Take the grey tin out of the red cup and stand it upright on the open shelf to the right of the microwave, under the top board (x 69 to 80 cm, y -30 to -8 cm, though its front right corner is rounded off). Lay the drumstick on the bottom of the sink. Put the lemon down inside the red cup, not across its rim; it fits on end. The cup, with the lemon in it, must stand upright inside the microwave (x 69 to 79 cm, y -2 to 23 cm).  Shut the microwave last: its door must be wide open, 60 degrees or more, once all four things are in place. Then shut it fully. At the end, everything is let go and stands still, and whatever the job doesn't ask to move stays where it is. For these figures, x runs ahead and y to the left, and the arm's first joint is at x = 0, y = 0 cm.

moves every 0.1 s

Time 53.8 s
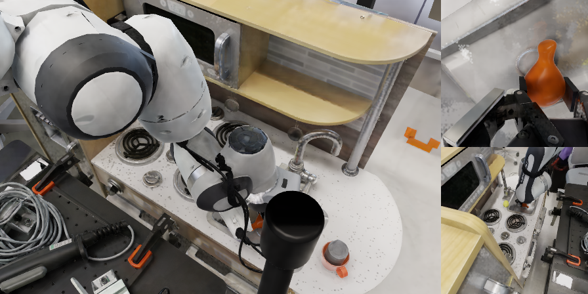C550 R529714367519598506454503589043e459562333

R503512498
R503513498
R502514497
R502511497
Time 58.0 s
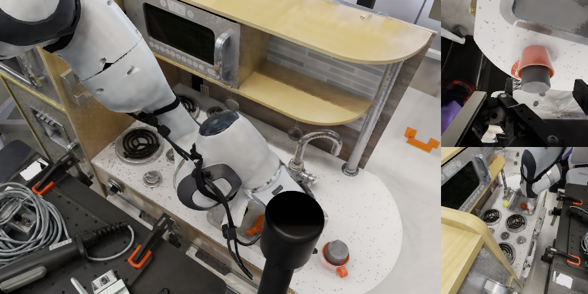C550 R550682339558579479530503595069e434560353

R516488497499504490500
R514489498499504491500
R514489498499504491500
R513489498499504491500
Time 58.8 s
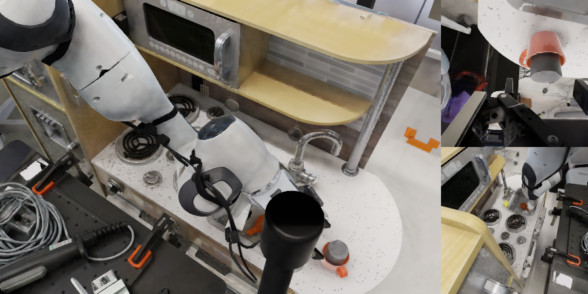C550 R553681336562574475536502593069e430566356

R508490506501500496500
R508490506501500496500
R506492505500500497500
R504495504
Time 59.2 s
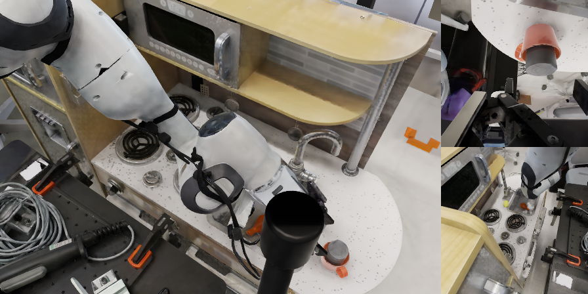C550 R555678337564573475536500593069e429567356

R502498502
hold
R500502498
R500501498
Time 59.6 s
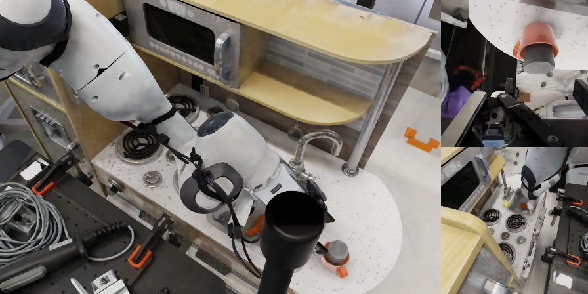C550 R555678338565572475536500593069e428568356

hold
hold
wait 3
R506509499
R512516498
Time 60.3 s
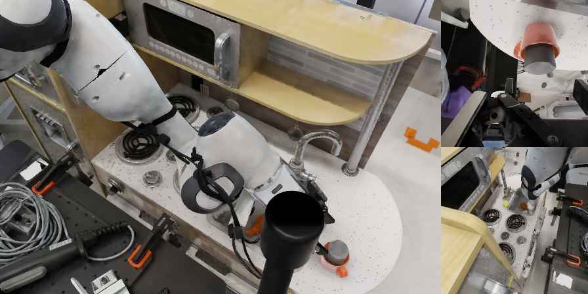C550 R556679337565572475536501593069e429569356

R517521497
R519522496
R517521496
R514519497
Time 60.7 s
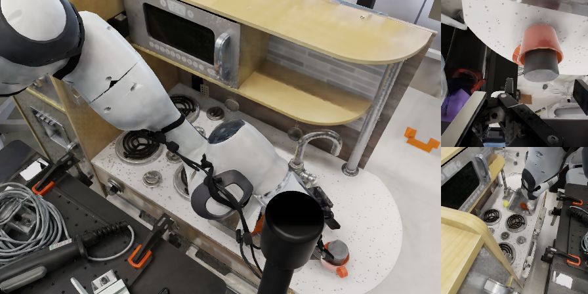C550 R559683336564572474536501593069e432573355

R511516498
R509515499
R508513499
R507513498
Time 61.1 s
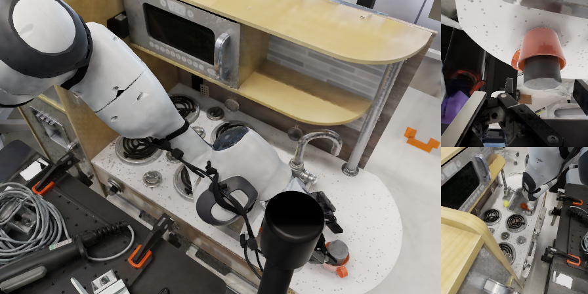C550 R561687336565572474536501593069e433577354

R507513497
R506511497
R504509498
R503507500
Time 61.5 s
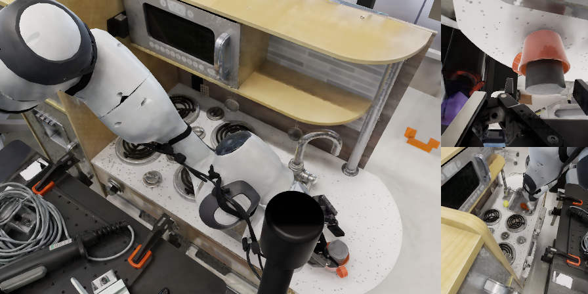C550 R562688335565572474536501593069e434579353

R502505501
R502505501
R502504500
R501504500
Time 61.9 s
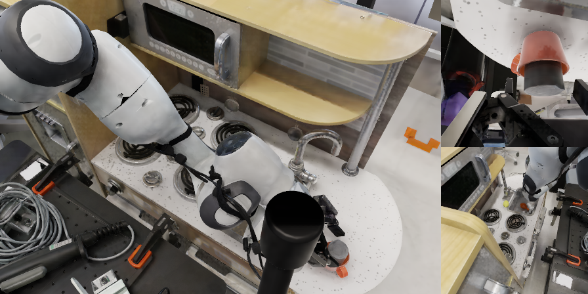C550 R563689335565572474536501593069e434579353

R501504500
R500502500
hold
hold
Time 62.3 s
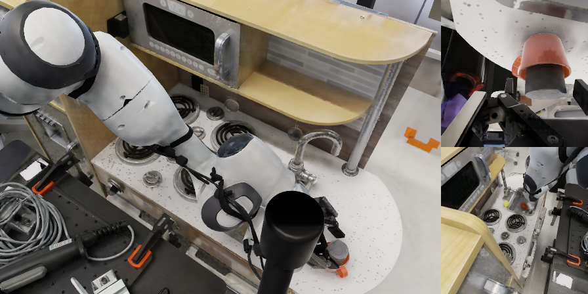C550 R563690335564572474536501593069e435579352

hold
hold
hold
hold
hold
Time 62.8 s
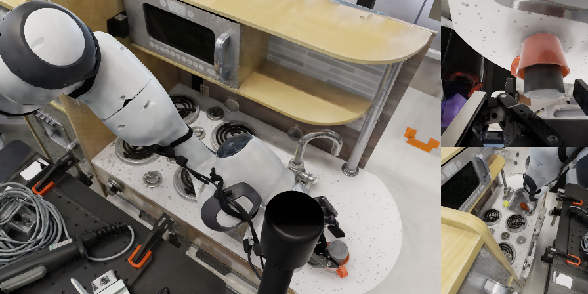C550 R563690335565572475536501593069e435579352

hold
hold
hold
R499500499500500500460
R499500499500500500460
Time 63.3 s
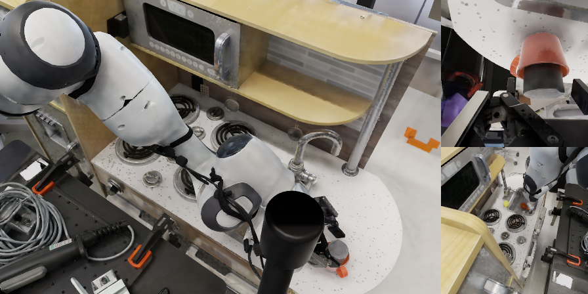C550 R563690335565572475536500593061e435580352

R499500499500500500460
R499499499500500500460
R499499499500500500460
R499500499500500500463
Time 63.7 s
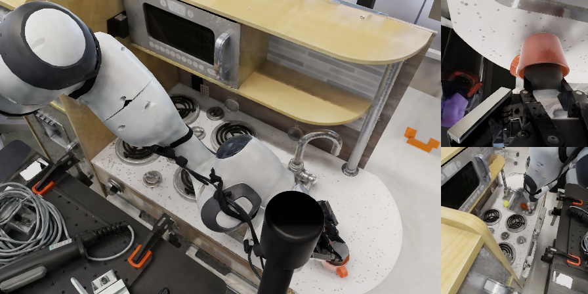C550 R563690335565572475536500593033e435579352

R496494498500500500467
R492489498500500500467
R492478498500500500467
R493469499
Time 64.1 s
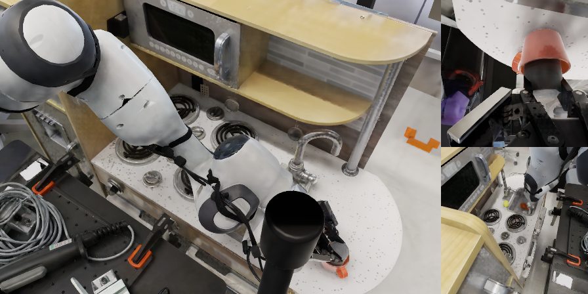C550 R563687334566571475536499593032e435577353

R494459500
R494453501
R493463501
R492474500
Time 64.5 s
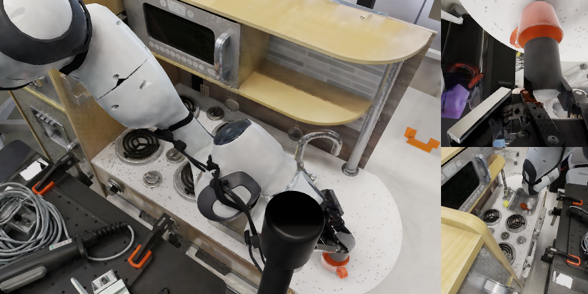C550 R563677335566571476536498593032e435568353

R492486499
R493494498498499502490
R494497498498499502490
R495498499
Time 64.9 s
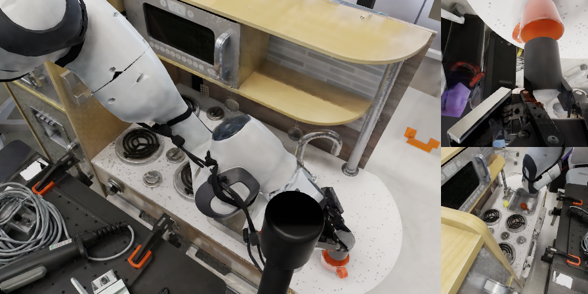C550 R562675334566571476536499593032e435565353

R496497501
R497497502
R498498501
hold
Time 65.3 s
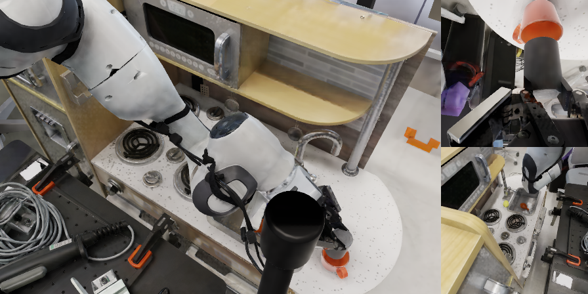C550 R561675335566572476535500594032e434564353

hold
hold
hold
hold
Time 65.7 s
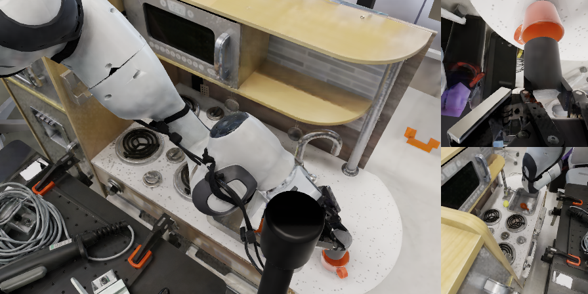C550 R561675335565572476535500594032e434564353

R502500500
R502499500
R502500500
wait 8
R494484513500492500490
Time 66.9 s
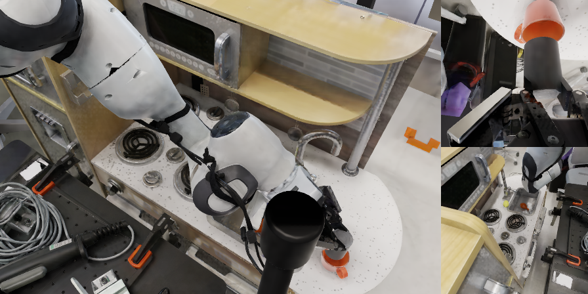C550 R561674335565572476535500594032e434563353

R487468525500484500490
R482459531500479501490
R476456531501478502490
R474455528502479503490
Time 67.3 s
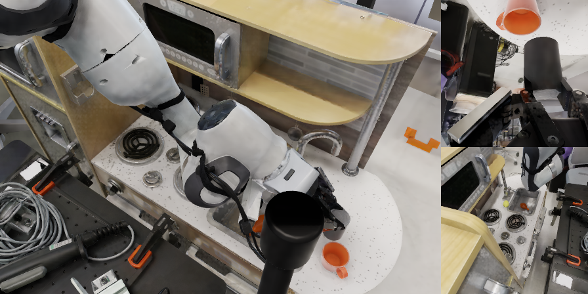C550 R559666343569571487517501598032e436552350

R473455527502479503490
R471457527501479503490
R469459527501478503490
R466461528501478502490
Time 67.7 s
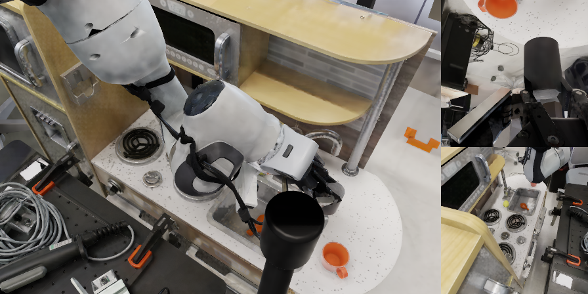C550 R555654351569572501498501600032e439535341

R465463528501478502490
R464464527501477502490
R464465527501477501490
R464465527501477501490
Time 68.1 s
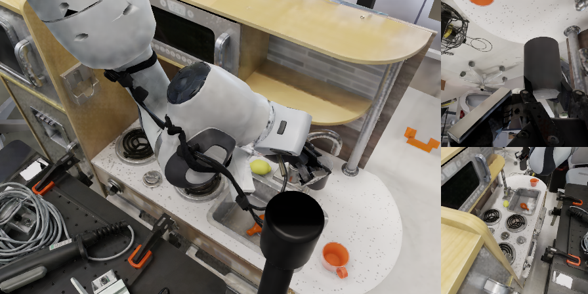C550 R548644360567573515477501597032e439523332

R463465527501477501490
R461466528501476501490
R460467528501475500490
R459469528502475500490
